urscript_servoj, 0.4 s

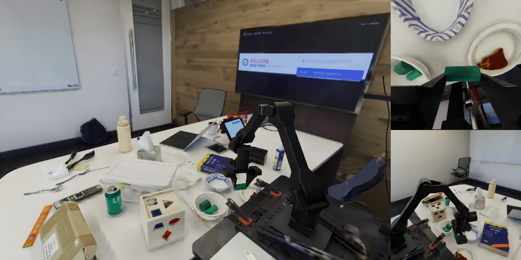R joints -25 130 73 -41 -4 4, 308 -134 94, -11 12 -99, -50 -87 -5, 57. Camera -87 566 659, 67 -65 -35, -68 -73 4
servoj([-0.4418, 2.2771, 1.2728, -0.7205, -0.0641, 0.0686])
rq_move(85)

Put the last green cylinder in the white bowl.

servoj([-0.0835, 2.1231, 1.0661, -0.5829, -0.0261, 0.0486])
rq_move(102)
